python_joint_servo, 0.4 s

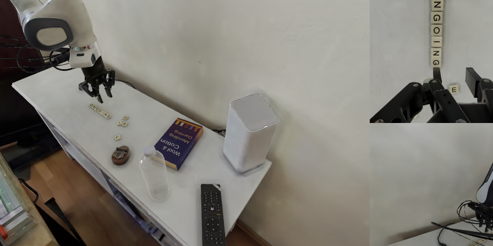R joints 25 28 -12 -143 30 170 73, 441 53 88, 1 -1 -100, 100 4 1, 34. Camera 164 -610 563, 53 48 -70, 65 -76 -3
arm.servo_j([0.434, 0.492, -0.213, -2.495, 0.523, 2.973, 1.275])
arm.gripper.move(0.034)

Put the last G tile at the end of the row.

arm.servo_j([0.640, 0.268, -0.415, -2.607, 0.351, 2.843, 1.460])
